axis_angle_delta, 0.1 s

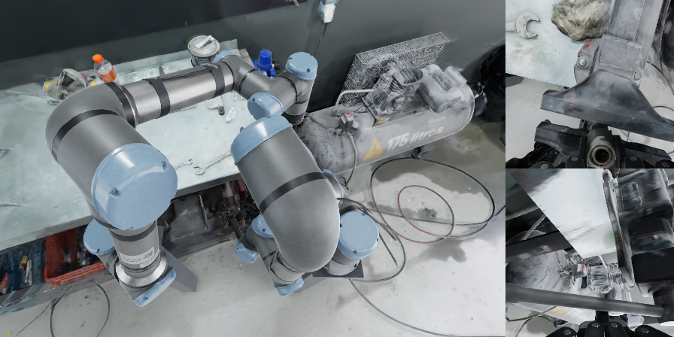R 243 -168 -18, 85 -44 -28, 13 -35 93, 0. L 337 -164 170, 0 0 -100, 54 -84 0, 26. Camera -200 -42 957, 47 -1 -88, 0 -100 2

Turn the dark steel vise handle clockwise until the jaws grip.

right position: 0.1 -0.4 -0.2; rotation: 0.83 0.34 0.45 0.3
left position: 0.0 0.0 0.0; rotation: -0.77 0.35 0.53 0.1; gripper: 6.5
